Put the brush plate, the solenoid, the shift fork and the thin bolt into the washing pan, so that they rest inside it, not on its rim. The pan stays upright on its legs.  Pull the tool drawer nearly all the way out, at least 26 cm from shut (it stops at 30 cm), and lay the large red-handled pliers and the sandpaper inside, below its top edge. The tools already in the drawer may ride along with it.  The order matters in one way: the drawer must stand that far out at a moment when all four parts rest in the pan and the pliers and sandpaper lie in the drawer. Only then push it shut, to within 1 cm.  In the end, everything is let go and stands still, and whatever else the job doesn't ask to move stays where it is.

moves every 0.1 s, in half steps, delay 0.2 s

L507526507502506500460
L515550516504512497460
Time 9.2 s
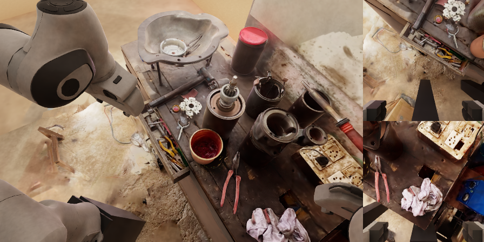C562 R590622246499600499588500453079e536534146 L453623318497600500589502454079e402534218

L527592526506520497460
L534630530504528497461
L541658535504532497483
L544672541502536500500
L545678545502536500500
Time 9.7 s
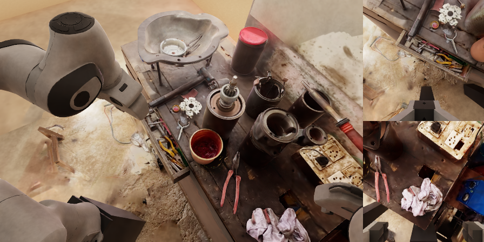C562 R590622246499600499588500453079e536534146 L458635323502600507583502445000e407531228

L543678547504538499500
L544678549504536501500
L544676551504536501500
L544672553504534501500
L544672553506532501500
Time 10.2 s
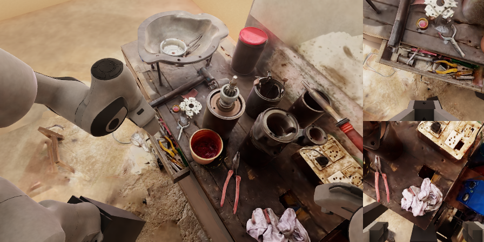C562 R590622246499600499588500453079e536534146 L466664330506599512569504428000e424531259

L541662545504526501500
L537652536504522501500
L529630527502516500500
L524610520502512500500
L517588513500508500500
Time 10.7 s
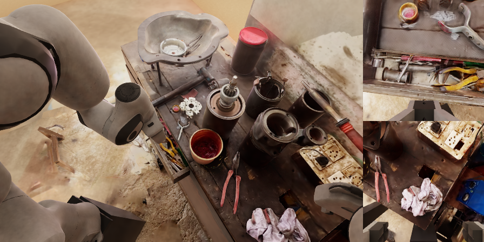C562 R590622246499600499588500453079e536534146 L472690337508599515557508419000e441544286

L512572510500506500500
L509560506
L509554506
L509552504
L507552503
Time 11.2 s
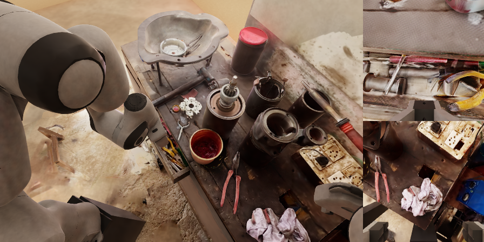C562 R590622246499600499588500453079e536534146 L473702339508599515556508418000e448555297

L507550503
L506550501
L507544503
L506538501
L506528501
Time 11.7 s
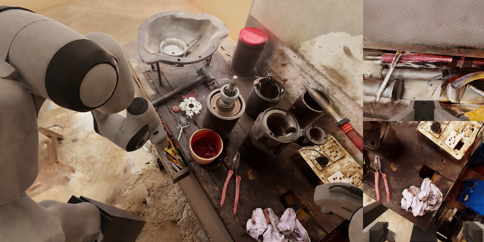C562 R590622246499600499588500453079e536534146 L473708339508599515556508418000e450560301

L506522501
L506516501
L506514499
L506514499
L506514497
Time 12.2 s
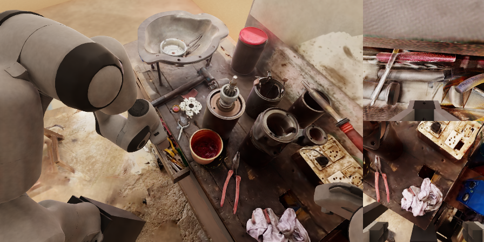C562 R590622246499600499588500453079e536534146 L473710339508599515556508418000e451562302

L504514499
L502512500
L502508500
hold
hold
L500496500
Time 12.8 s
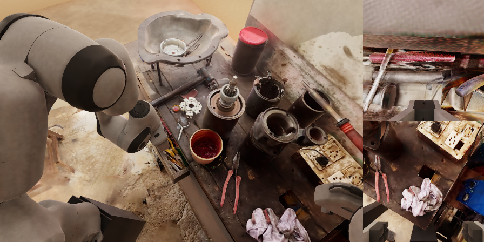C562 R590622246499600499588500453079e536534146 L474712339509599515555508417000e452564303

L500494500
L500496500
L500496500
L500496500
L500496500
L500496500
L500496500
L486496492
L473496485
L457496473495500505500
L438496462491502506500
L421494456485502509500
L396494442480500514500
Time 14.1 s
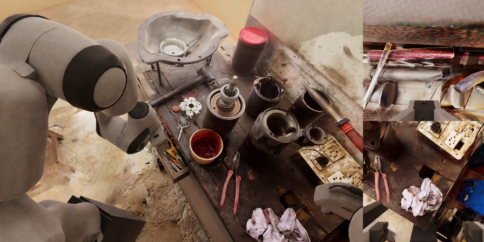C562 R590622246499600499588500453079e536534146 L473713338509599515553508416000e451564304

L375494429475498517500
L362494422473498519500
L357494418471498518500
L359492420471498518500
L362492422470498516500
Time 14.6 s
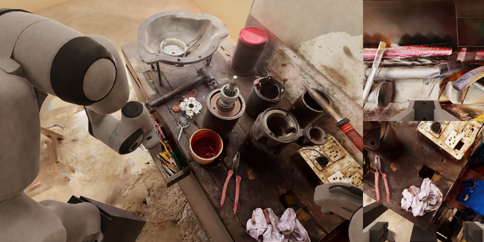C562 R590622246499600499588500453079e536534146 L463713332504600505551502414000e446561305

L366492425470498514500
L371490426472498511500
L373488430472498511500
L382488434477498508500
L391486439481498506500
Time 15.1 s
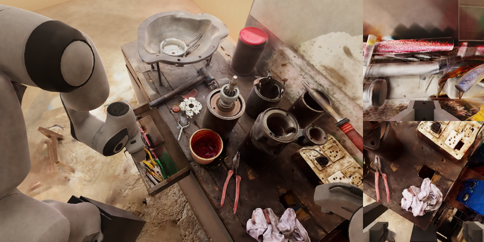C562 R590622246499600499588500453079e536534146 L446714321498599490550493414000e436558306

L398486443484498503500
L403484447486498503500
L419484456489498504500
L425484459491496504500
L430484462492498503500
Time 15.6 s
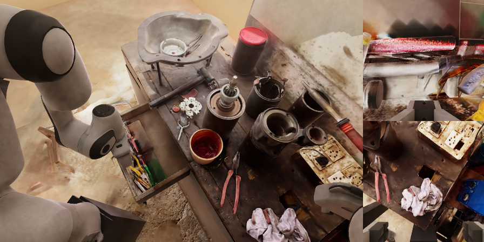C562 R590622246499600499588500453079e536534146 L435714315498598483550486415000e428558308

L432484464494496503500
L432484464494496503500
L435484465
L441484468
L448484473
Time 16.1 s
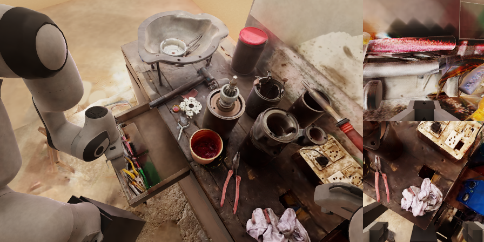C562 R590622246499600499588500453079e536534146 L430714312498598481550485415000e425558308

L460484479
L469484485
L475484488
L480484491
L480484491
L480484491
L480484491
L480484491
L480484491
L480486491
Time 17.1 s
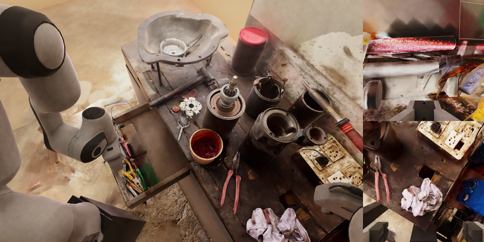C562 R590622246499600499588500453079e536534146 L429714311497598480550484415000e424557308

L482488489
L484490489
L486492488
L488496490
L492498491
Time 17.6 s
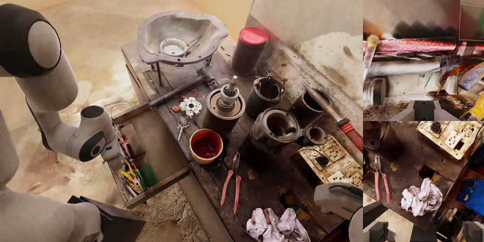C562 R590622246499600499588500453079e536534146 L427712311497598480551484416000e424556307

L497500494
L499500496
L499500496
L499502496
L499502496
L499502496
L499502496
L499502496
L499502496
L499502496
L499502496
L506490501
L511478506
L514468508
L518460509
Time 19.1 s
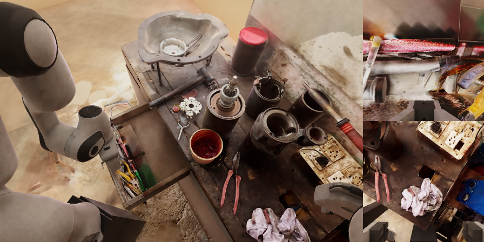C562 R590622246499600499588500453079e536534146 L426711310496598479552484416000e423554305

L500500500500500500500
L500500500
L502508500
L502510500
L502510500
